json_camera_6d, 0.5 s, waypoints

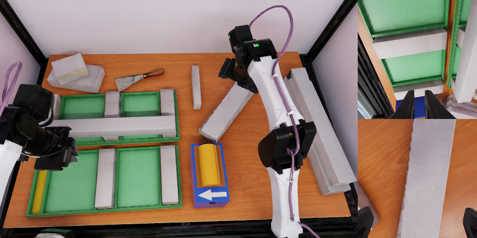R 210 -130 883, 13 15 98, 87 45 -19, 88. L -274 98 663, 17 38 91, 4 -92 38, 9. Camera 870, 2 -47 -88
{"right": {"position": [0.210, -0.130, 0.883], "rotation": [0.469, -0.880, 0.072, 0.873, 0.450, -0.188], "gripper": 0.088}, "left": {"position": [-0.274, 0.098, 0.663], "rotation": [-0.985, 0.025, 0.173, 0.043, -0.925, 0.379], "gripper": 0.009}}

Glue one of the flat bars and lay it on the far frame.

{"right": {"position": [0.225, -0.124, 0.879], "rotation": [0.544, -0.836, 0.075, 0.821, 0.512, -0.252], "gripper": 0.088}, "left": {"position": [-0.274, 0.098, 0.663], "rotation": [-0.985, 0.025, 0.173, 0.043, -0.924, 0.379], "gripper": 0.008}}
